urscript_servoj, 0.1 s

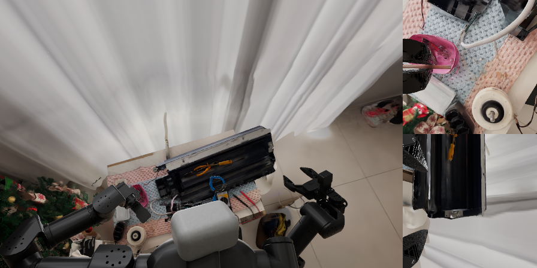R joints 5 -6 -47 -129 31 48 93, 370 -436 213, 74 34 -58, 38 -92 -5, 92. L joints -56 87 -87 -139 -30 12 -74, 263 311 114, 1 9 -100, -67 74 6, 5. Camera 74 10 1312, 41 -3 -91, -3 -100 1
servoj([0.0816, -0.1097, -0.8195, -2.2458, 0.5368, 0.8358, 1.6258]) # right
rq_move(0) # right
servoj([-0.9821, 1.5236, -1.5153, -2.4262, -0.5238, 0.2095, -1.2838]) # left
rq_move(241) # left

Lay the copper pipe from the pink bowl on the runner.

servoj([-0.9709, 1.5212, -1.5150, -2.4283, -0.4985, 0.2377, -1.2762]) # left
rq_move(255) # left
